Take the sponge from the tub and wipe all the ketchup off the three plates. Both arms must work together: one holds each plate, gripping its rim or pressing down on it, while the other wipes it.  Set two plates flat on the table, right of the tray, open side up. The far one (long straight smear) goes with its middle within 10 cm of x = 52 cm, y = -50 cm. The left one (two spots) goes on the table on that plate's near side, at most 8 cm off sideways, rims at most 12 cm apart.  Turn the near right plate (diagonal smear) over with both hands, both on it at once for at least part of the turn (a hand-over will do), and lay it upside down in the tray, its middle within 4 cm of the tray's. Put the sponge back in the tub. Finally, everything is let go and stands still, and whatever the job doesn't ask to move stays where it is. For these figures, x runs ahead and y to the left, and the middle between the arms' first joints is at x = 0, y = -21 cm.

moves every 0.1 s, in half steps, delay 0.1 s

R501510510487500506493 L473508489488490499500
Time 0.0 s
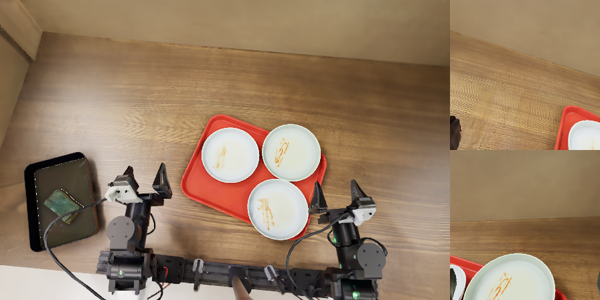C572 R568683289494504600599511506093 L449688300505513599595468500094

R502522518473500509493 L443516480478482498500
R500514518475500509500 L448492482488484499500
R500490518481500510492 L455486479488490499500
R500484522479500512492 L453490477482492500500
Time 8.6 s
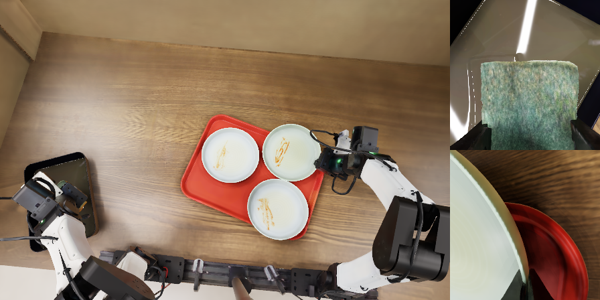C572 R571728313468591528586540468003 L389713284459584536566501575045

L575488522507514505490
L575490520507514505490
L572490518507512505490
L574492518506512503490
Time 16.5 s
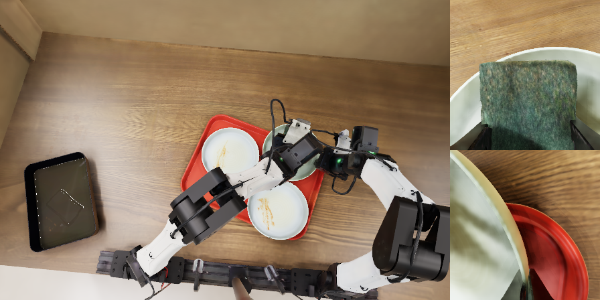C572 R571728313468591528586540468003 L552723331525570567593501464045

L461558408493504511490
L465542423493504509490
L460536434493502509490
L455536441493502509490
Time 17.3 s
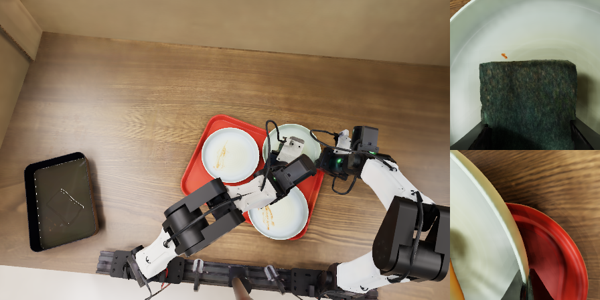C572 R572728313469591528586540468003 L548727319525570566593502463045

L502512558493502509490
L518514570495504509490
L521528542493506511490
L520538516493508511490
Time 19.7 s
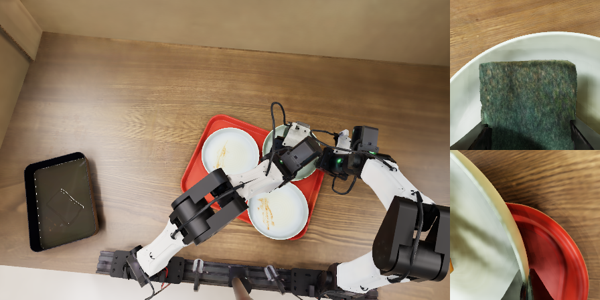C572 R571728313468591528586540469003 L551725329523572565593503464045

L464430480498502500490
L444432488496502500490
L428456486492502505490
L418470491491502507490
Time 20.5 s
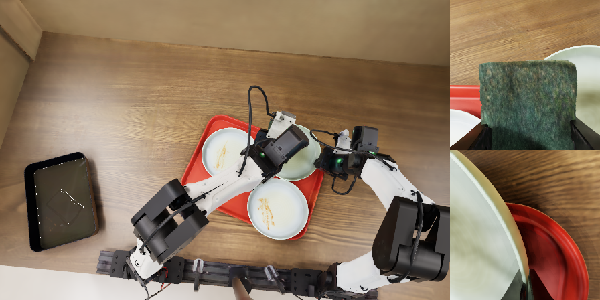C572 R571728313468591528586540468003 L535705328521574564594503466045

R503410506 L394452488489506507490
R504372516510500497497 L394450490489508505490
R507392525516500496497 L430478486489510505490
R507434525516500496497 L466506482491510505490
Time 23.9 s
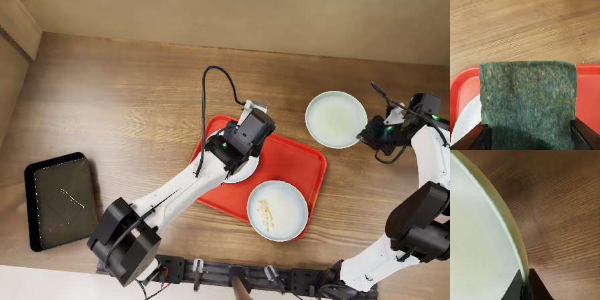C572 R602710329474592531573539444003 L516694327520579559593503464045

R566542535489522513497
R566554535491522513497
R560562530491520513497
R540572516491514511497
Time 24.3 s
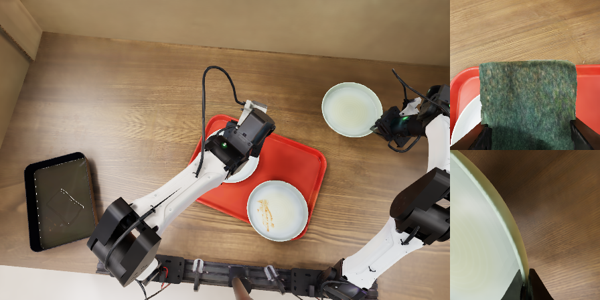C572 R614713337475592531565540435003 L516694327520579559593503464044

R521574508493508511497
R510572503495504509497
R509564505497502508497
R506558499497502508497
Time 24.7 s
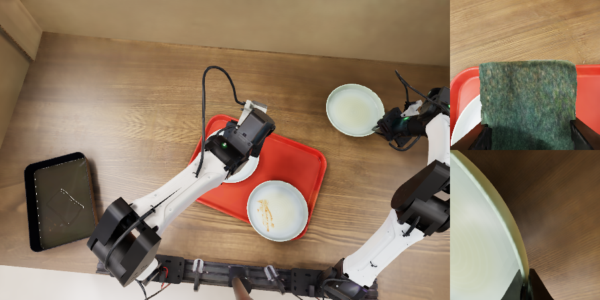C572 R618720338475592530562539432003 L516694327520579559593503464044

R504556498497502508497
R502554498497502506497
R497558492495502509497
R495558489493502509497
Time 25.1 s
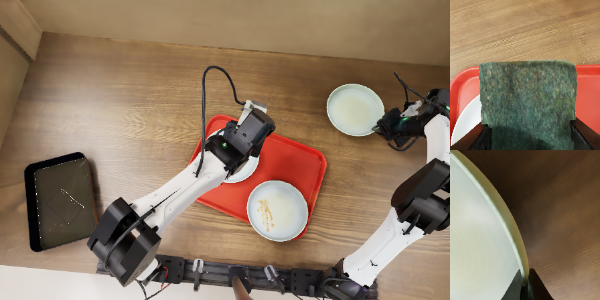C572 R619722340476592532562540432003 L516694327520579559593503464044

R492564485493502511497
R492568483491502511497
R490566481489502511497
R490562481489502511497
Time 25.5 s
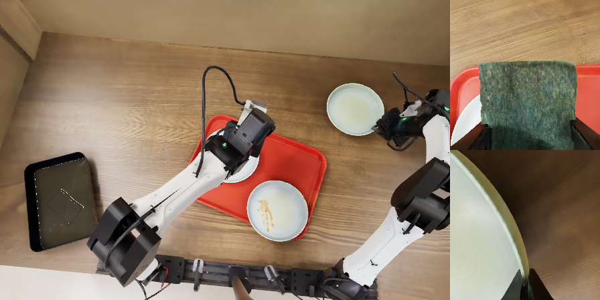C572 R619723341476591533562540433003 L516694327520579559593503464044

R490556481491502511497
R492552483491502511497
R490552481491502511497
R490552481491502511497
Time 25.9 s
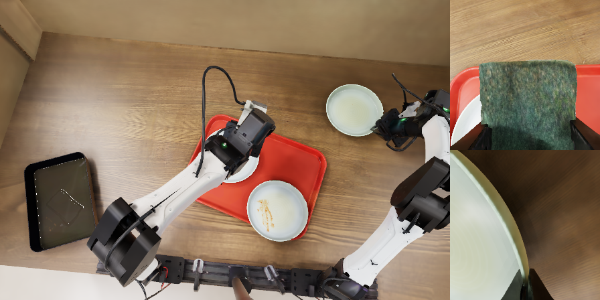C572 R619725341476592532562540433003 L516694327520579559593503464044

R492544483493502509497
R495526491497500506497
R498508498
hold
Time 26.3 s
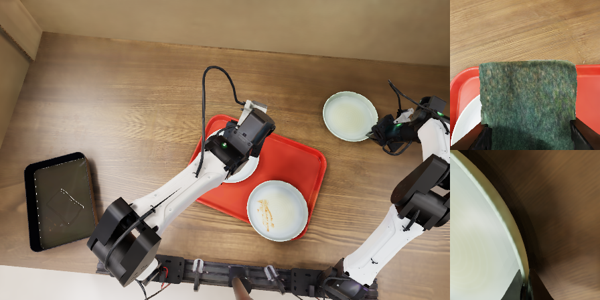C572 R618731338472592529560540431003 L516694327520579559593503464044

hold
hold
hold
R500500500500500498525
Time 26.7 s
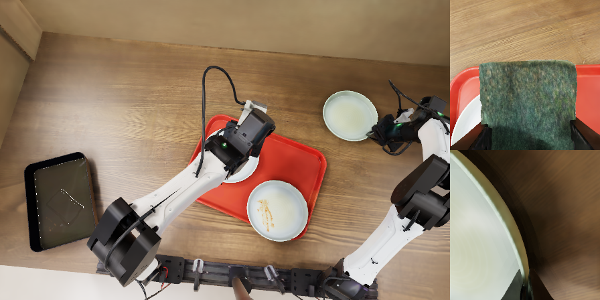C572 R618731338472591530560541431003 L516694327520579559593503464044

R500500500500500498525
R500498498498500498517
R502500496
R504500498
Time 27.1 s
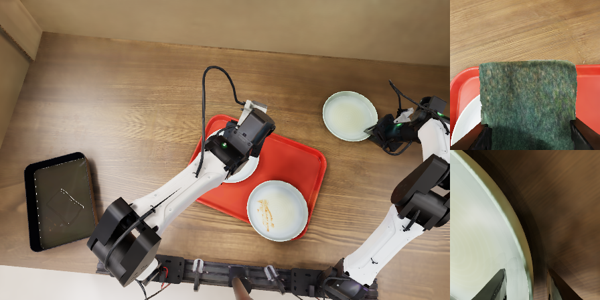C572 R618731339471591531559542431027 L516694327520579559593503464044

R504500498
R506490495
R508480495
R511454493
R515430494
R514402498507498493500
R511380505513494490500
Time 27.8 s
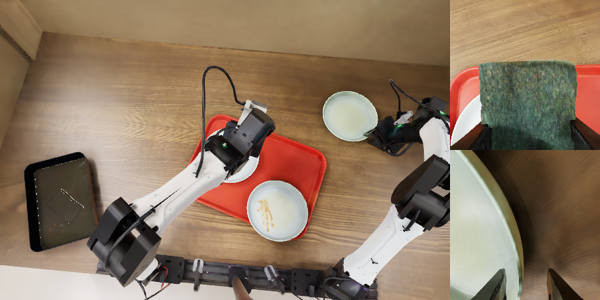C572 R617729335469592524558538428027 L516694327520579559593503464044

R507376507517492490500
R481396510519486490500
R450424506517482492500
R429446496511478495500
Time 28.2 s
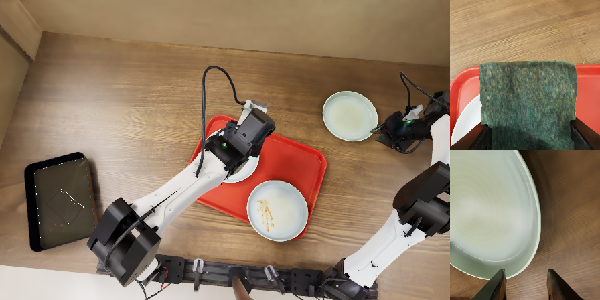C572 R616717333470592525561539431027 L516694327520579559593503464044

R407464494508474497500
R405470497510474497500
R411468496510476497500
R413466494510476497500
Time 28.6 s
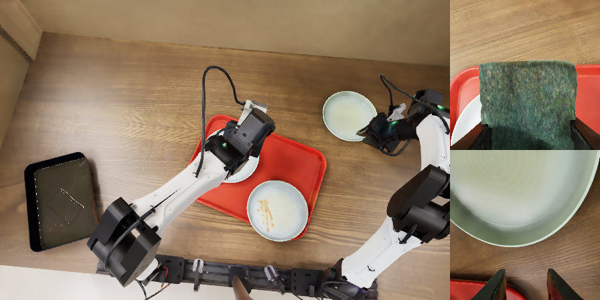C572 R602715330467592521568538438027 L516694327520579559593503464044

R411466496510476497500
R411470494510476497500
R411472494510476497500
R411474492510476497500
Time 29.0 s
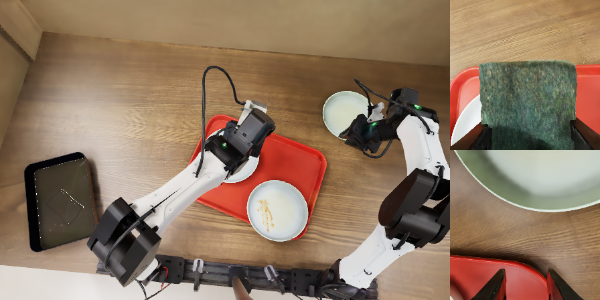C572 R588714328465592517575538446027 L516694327520579559593503464044

R413476494510476497500
R413478492510478497500
R413480492510478499500
R414480489508480499500
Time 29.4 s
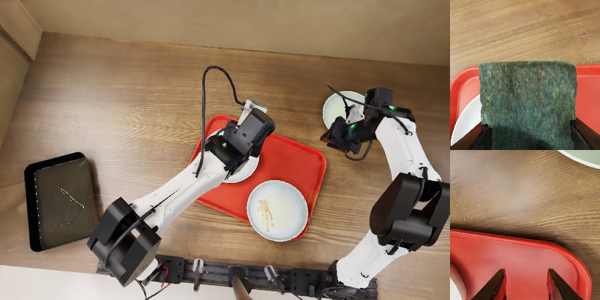C572 R574715326464592513582538457027 L516694327520579559593503464044

R413480492508480499500 L474514501
R412482490508480499500 L448526504496500502490
R412484490508482499500 L434536503
R412486490506482499500 L429534510496500500490
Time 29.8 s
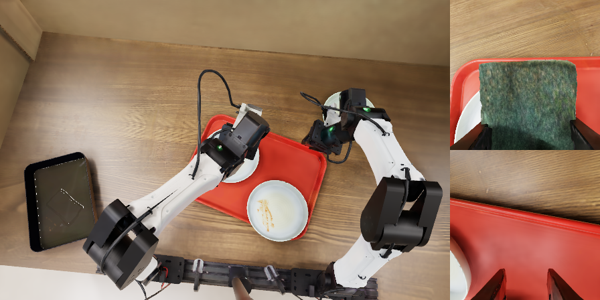C572 R560715324463592509587538468027 L511697326518579558594504465044

R412486490506482499500 L430536506496502498490
R414486489506482501500 L434536503494504499490
R414490489506482501500 L436536503494504501490
R420492491506484501500 L442532502494506499490
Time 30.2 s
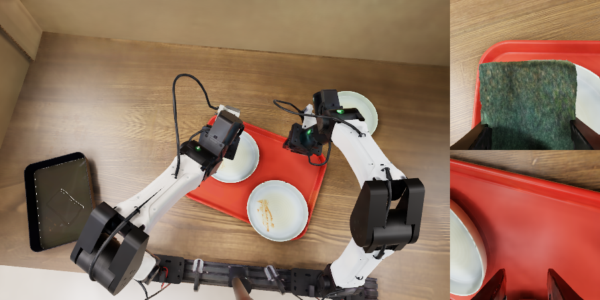C572 R546716321462592505590538479027 L498704327516581556595504468044

R428494490504486502500 L450528504496506498490
R441496491502490500500 L460524502498506498490
R463496496502494500500 L478514502498508498490
R468498500502496500500 L484512502498506498490
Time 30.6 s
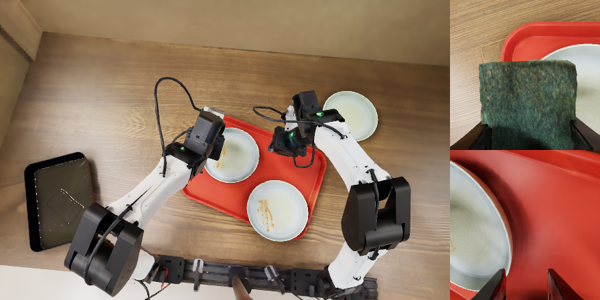C572 R535716319462592503591538487027 L489709327514582555595504468044

R470498501504496500500 L484510504500506496490
R466500502504494502500 L480512502
R468500502502494502500 L482510502
R472502501 L486506504498504498490
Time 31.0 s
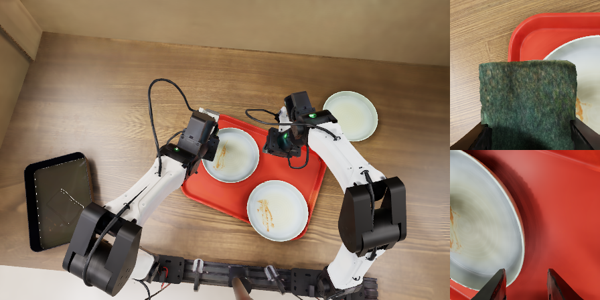C572 R531716318462592503592538490027 L485711327515583554594504467044

R474502501500496502500 L488506503
R472500503 L488506503
R470498505502496502500 L486510502
R477498507 L492508501
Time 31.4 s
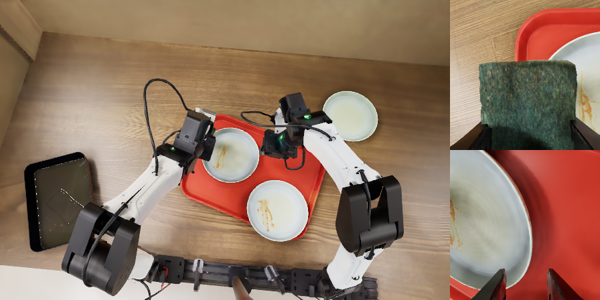C572 R529717317462593501592538491027 L483712328515583553594504467044

R481496510 L496504502
R485492512
R487492513
R487492513
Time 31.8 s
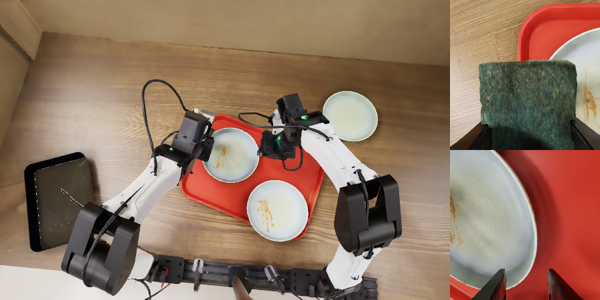C572 R528718317462593500592538492027 L482712327515584553594504466044

R487492513
R487492511
R491494507
R494496505
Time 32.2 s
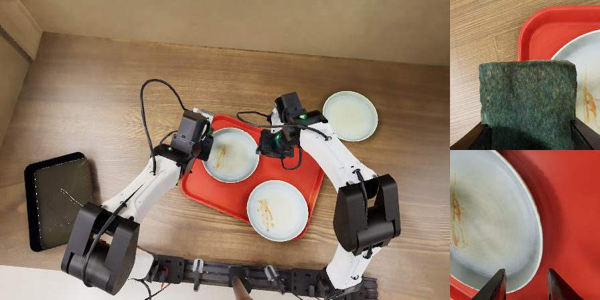C572 R527717318462592501592538493027 L482712328516583553594503466044

hold
hold
hold
hold
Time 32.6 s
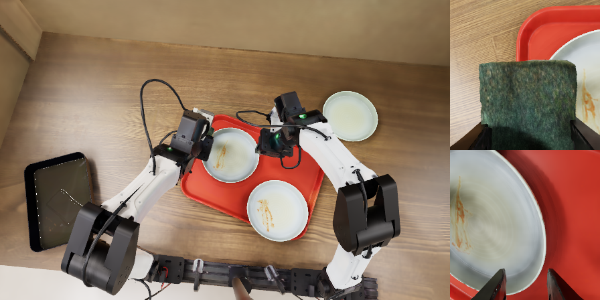C572 R526717318462592502592538493027 L482712328517583553594503465044

R512518497 L527508491
R522538496500500502500 L554514480
R529550489 L568520474500498502490
R523558475492498501500 L556540476498494504490
R514552478492498501500 L534554484496490504490
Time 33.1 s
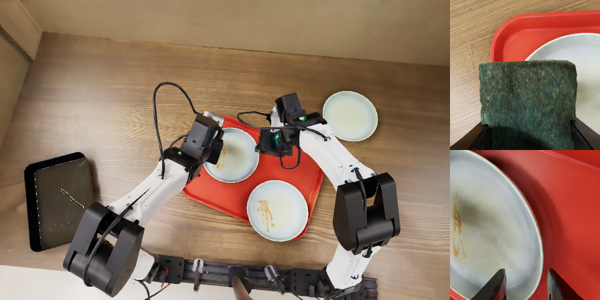C572 R527720320461592505592539494027 L491712326520581554592502462044

R504540479494496501500 L519562486495490507490
R502534480494496501500 L513554487494492505490
R504530479494498501500 L513546489494492505490
R504530477494498501500 L511538489496494504490
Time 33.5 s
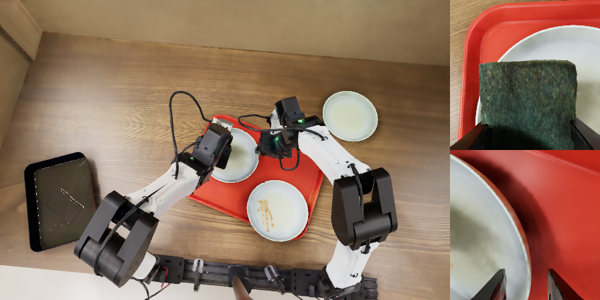C572 R527725321461592505592540494027 L495718324519582554593503464044

R499528476492498501500 L507530491496494504490
R495528476492498501500 L501524492496494504490
R491528477492498501500 L500520496496496504490
R487526477492498501500 L499520494496496504490
